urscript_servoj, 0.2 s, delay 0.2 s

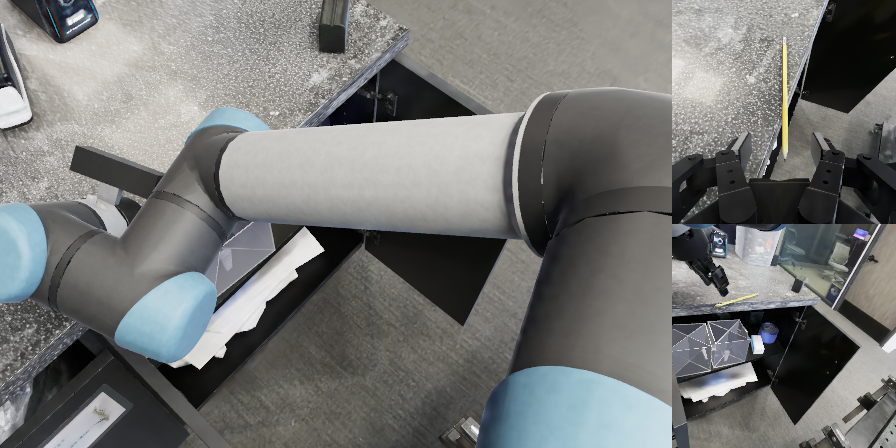R joints -163 -44 79 -127 -125 86, 707 204 446, 19 -54 -82, -94 -34 0, 54. Camera 309 348 1154, 31 -35 -88, -74 -67 0
servoj([-2.8524, -0.7609, 1.3739, -2.2195, -2.1757, 1.5033])
rq_move(94)

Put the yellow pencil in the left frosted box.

servoj([-2.8743, -0.7226, 1.4078, -2.3096, -2.1772, 1.4765])
rq_move(196)
